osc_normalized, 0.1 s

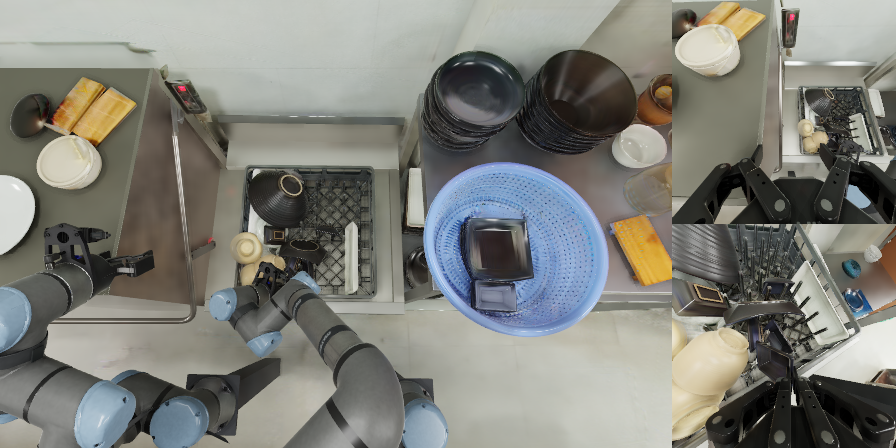R 343 65 148, 22 -43 -87, -42 -85 31, 5. L 367 358 559, 47 2 -88, 2 -100 -1, 88. Camera 229 -89 1268, 29 1 -96, 2 -100 -1

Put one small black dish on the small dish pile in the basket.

[-0.001, -0.011, 0.114, 0.005, 0.003, 0.003, 1.00, 0.000, 0.000, 0.000, 0.000, 0.000, 0.000, -1.00]
